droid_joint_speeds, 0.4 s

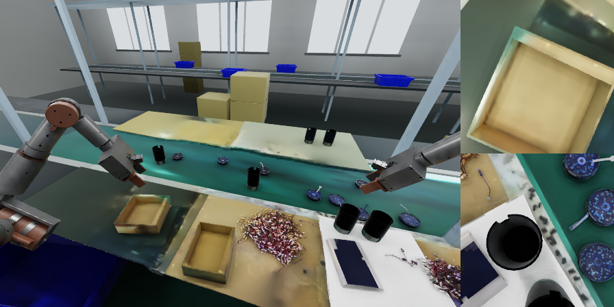R joints -24 8 43 -105 99 76 -11, 615 -452 216, 37 38 -85, 72 -69 0, 71. L joints -142 -62 114 -102 -64 109 13, 669 318 202, 15 -39 -91, -93 -36 0, 72. Torso joints 407. Base. Camera 146 0 618, 85 0 -52, 0 -100 0

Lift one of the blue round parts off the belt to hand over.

[-0.17, 0.08, 0.17, 0.03, -0.26, 0.11, 0.27, 0.00, 0.00, 0.00, 0.00, 0.00, 0.00, 0.00, 0.00, 0.00, 0.000, 0.000, 0.000, 0.000]
